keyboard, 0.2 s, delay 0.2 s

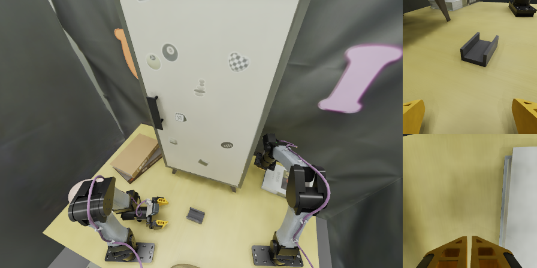R 323 814 504, 0 97 23, 89 11 -44, 0. L -180 853 274, 95 28 11, 11 2 -99, 79. Camera 889, -1 73 68, 100 1 0

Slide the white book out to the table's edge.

-
